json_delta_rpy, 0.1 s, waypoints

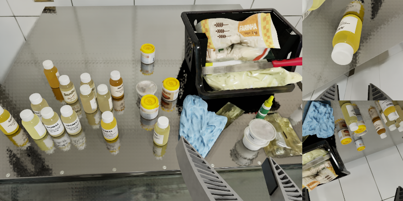R 363 -264 296, 92 1 -39, 11 95 30, 119. L 631 261 130, 49 33 -81, -70 70 -14, 41. Camera 246 -148 547, 65 -7 -75, -7 -100 4

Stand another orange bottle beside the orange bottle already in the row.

{"left": {"position": {"x": -5.2, "y": -23.7, "z": 2.3}, "rotation": {"roll": 7.7, "pitch": -0.8, "yaw": -12.5}, "grip": 0.36}}
